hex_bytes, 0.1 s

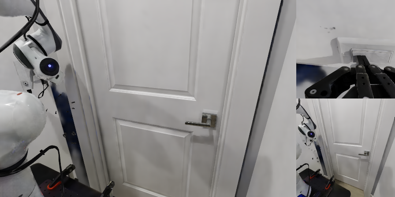R -606 206 887, -64 24 73, -15 -97 19, 0. Camera 690, -1 39 92, 100 3 0

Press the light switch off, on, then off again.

8098067FC800800800FFF
